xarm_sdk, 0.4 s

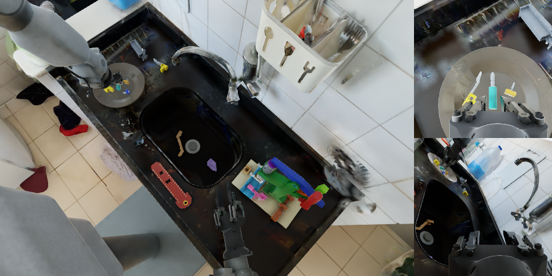R 406 -108 332, 55 81 -18, 59 -23 78, 46. L 403 503 195, 21 34 -92, 84 -55 -1, 28. Camera 293 -157 1080, 23 25 -94, 73 -68 0
right.set_servo_cartesian([406.1, -108.4, 331.6, 103.0, -37.1, 137.7])
right.set_gripper_position(440)
left.set_servo_cartesian([402.7, 502.9, 194.6, -179.4, -23.6, 56.5])
left.set_gripper_position(263)

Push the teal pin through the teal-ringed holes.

right.set_servo_cartesian([406.1, -108.6, 331.4, 103.0, -37.1, 137.7])
right.set_gripper_position(449)
left.set_servo_cartesian([406.9, 510.9, 184.5, -179.3, -22.9, 56.7])
left.set_gripper_position(265)
